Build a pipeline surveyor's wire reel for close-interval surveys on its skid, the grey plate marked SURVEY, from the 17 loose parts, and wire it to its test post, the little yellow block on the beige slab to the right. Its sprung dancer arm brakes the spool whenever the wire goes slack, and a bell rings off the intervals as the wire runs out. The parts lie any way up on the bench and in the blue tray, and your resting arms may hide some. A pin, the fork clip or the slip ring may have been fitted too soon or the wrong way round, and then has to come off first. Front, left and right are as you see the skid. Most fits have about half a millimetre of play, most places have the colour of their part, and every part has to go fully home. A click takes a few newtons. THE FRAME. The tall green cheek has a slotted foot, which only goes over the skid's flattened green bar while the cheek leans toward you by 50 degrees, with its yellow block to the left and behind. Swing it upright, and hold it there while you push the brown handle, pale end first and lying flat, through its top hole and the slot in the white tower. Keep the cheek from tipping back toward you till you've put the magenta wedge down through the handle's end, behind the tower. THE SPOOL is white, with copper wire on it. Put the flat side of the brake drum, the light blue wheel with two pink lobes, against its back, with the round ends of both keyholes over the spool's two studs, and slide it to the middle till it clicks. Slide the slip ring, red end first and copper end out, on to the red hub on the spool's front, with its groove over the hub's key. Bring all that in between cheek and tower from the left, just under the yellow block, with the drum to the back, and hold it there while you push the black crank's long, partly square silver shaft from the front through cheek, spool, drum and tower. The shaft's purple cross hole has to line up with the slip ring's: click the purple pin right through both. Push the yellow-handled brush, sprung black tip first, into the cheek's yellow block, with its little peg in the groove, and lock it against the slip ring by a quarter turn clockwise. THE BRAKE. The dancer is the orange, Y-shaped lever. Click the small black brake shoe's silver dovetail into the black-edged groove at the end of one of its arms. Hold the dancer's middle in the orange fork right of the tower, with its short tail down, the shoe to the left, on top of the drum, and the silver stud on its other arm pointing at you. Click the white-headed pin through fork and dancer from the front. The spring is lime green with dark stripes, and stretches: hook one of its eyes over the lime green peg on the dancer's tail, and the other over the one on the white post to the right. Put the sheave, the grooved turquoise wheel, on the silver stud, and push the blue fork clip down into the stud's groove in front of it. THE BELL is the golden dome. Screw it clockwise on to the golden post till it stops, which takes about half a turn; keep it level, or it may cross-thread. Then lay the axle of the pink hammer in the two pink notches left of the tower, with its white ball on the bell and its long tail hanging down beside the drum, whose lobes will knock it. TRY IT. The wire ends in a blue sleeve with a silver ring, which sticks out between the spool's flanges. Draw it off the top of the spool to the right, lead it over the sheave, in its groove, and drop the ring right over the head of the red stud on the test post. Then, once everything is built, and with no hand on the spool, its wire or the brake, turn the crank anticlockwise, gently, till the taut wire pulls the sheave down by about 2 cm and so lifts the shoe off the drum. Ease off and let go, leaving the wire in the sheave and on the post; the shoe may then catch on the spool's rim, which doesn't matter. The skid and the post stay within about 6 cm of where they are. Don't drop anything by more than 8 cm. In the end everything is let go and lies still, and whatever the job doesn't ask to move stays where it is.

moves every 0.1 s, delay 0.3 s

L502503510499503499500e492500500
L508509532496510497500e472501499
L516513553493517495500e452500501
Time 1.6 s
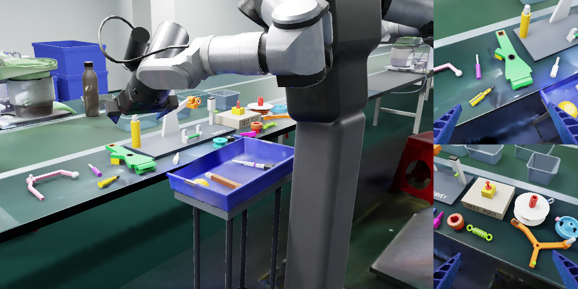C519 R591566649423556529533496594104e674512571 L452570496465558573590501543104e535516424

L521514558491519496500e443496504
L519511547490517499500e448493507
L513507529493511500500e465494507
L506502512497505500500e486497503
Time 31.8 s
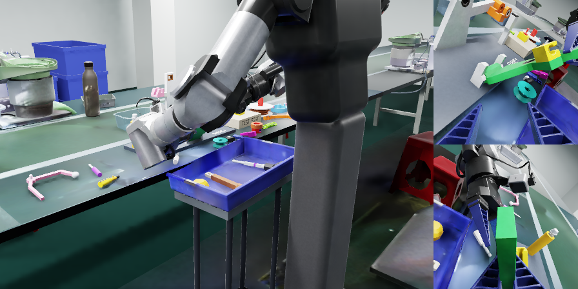C519 R495582570425520437438446557012e603529631 L480601562528517594585451484055e496547459

R494496507495500494490
R492495509494500493490
R491495509494500492490
R493497507495500494490
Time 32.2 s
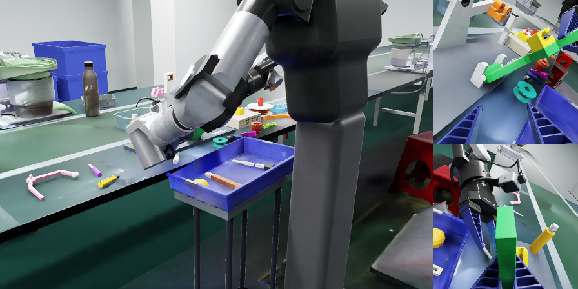C519 R492579572427522435433457561012e598523633 L480601562528517594585451484055e496547459

R493498506496500495490
R493498507495500494490
R493498507495500494490
R493498506496500495490
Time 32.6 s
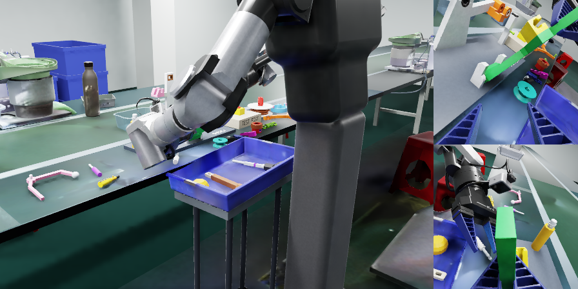C519 R489577575429523433430469564012e592518634 L480601562528517594585451484055e496547459

R494498506497500496490
R496499504498500497490
R496499504498500497490
R496499504497500497490
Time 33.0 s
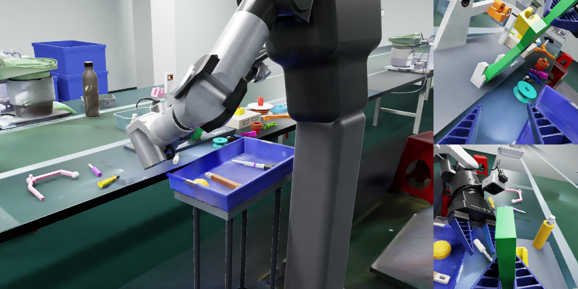C519 R486576578431524431427480566012e587514634 L480601562528517594585451484055e496547459

R496500505497500497490
R496500504498500497490
R496500504498500497490
R497500504
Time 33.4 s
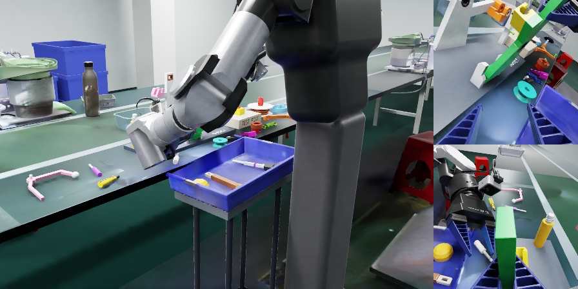C519 R484575579432524430427485566012e585513634 L480601562528517594585451484055e496547459

R497500503499500498490
R497500503498500498490
R497500503498500498490
R497500503
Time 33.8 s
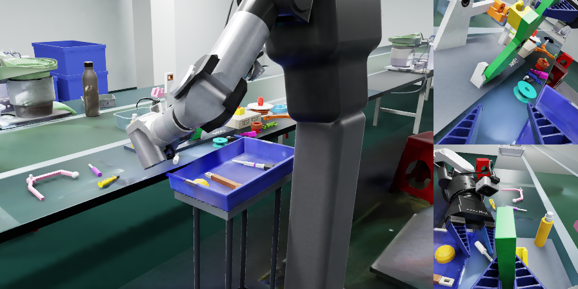C519 R483575580434525430426491567012e582512633 L480601562528517594585451484055e496547459

R498500503499500498490
R497500503
R497500503499500498490
R497500503498500498490
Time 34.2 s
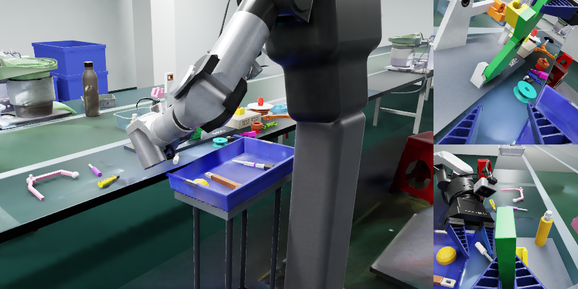C519 R482575581434525429426494567012e581512633 L480601562528517594585451484055e496547459

R497500504498500498490e500504499
R497500503e500504499
R497500503499501499490
R498500502
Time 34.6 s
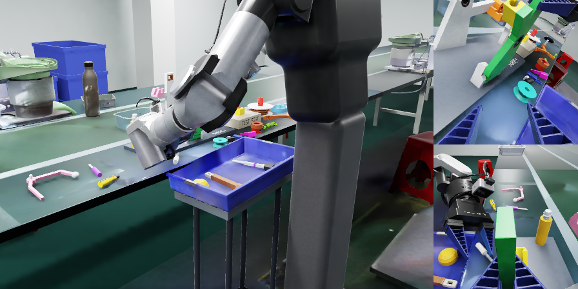C519 R481575582435525428425498566012e579512632 L480601562528517594585451484055e496547459

R499500502
hold
hold
hold
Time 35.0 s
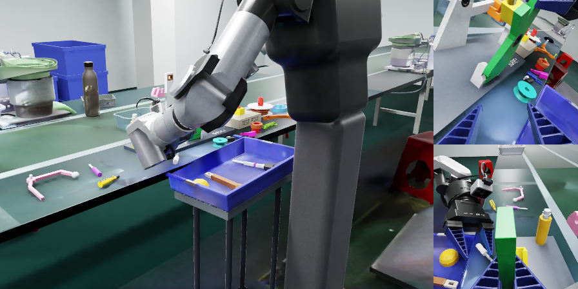C519 R480575583435525428425500567012e579512632 L480601562528517594585451484055e496547459

hold
hold
R499500502
R499500502
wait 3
L500499501e499500501
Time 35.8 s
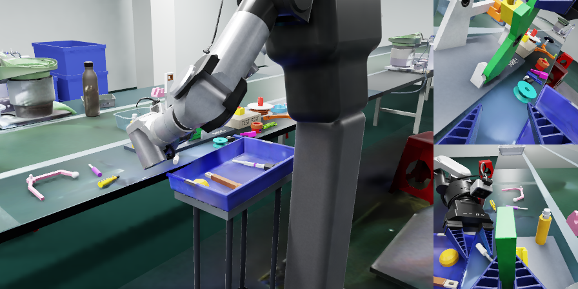C519 R480575583435525428425500567012e578512632 L480601562528518594585451484055e496546459

L501498504500500501500e497497500
L502496508499501503500e493494498
L504495511497501504500e490490497
L506493513496501504500e488487495
L511492512496501503500e486484495
L514492511495501503500e485481494
L519495508494501503500e484479494
